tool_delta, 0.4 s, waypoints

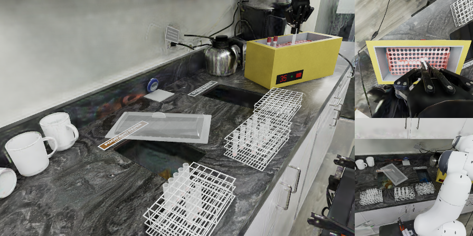R 466 207 1033, 0 100 0, -94 0 -35, 12. Camera 414, -3 49 87, 100 7 0

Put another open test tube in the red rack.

R499500506500500500488
